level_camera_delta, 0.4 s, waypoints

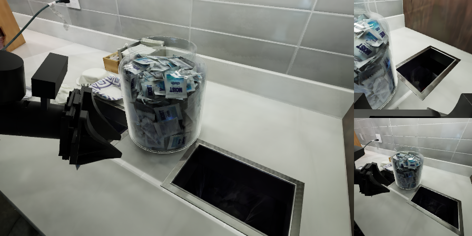R -118 284 270, 91 34 23, 25 -1 -97, 45. Camera 406, 1 62 78, 100 -2 0

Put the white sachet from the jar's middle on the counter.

R511587490499504507497
